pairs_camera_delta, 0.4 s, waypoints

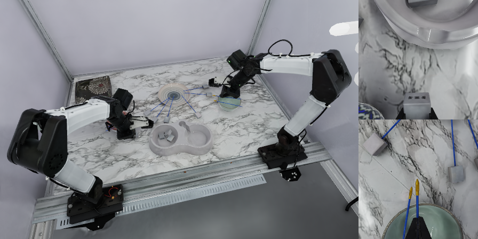R 213 -117 926, -40 43 81, 12 -85 51, 1. L -205 67 835, 18 47 86, 20 84 -50, 23. Camera 768, 0 -60 -80

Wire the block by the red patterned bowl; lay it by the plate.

R: position x=-73 y=-5 z=-10 rotation rx=+17.1 ry=-21.9 rz=-19.6 grip=-1 | L: position x=+68 y=-39 z=-7 rotation rx=-10.3 ry=-7.3 rz=-20.2 grip=-13
